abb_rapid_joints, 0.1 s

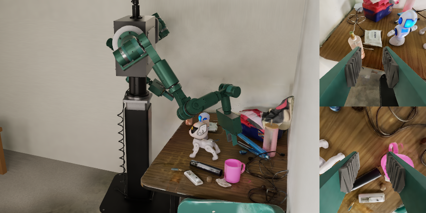R joints -58 67 58 -85 33 88 13, 515 -231 177, 21 12 -97, 50 -87 0, 38. L joints 144 96 -53 -99 108 47 -102, 147 304 214, 82 0 -57, 0 -100 0, 30. Torso joints 30. Base. Camera 357 -1835 936, -13 93 -34, 99 13 0
T_ROB_R: MoveAbsJ [-57.8,66.7,58.0,-85.3,32.8,87.6,12.9], vmax, fine, tool0;
T_ROB_R: g_MoveTo 38.2;
T_ROB_L: MoveAbsJ [144.1,96.5,-53.1,-99.4,107.6,46.8,-102.1], vmax, fine, tool0;
T_ROB_L: g_MoveTo 30.3;
Set_torso [30.1];
Set_base [0.0,0.0,0.0];

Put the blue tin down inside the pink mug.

T_ROB_R: g_MoveTo 37.4;
T_ROB_L: g_MoveTo 29.9;
Set_base [5.1,8.1,1.1];
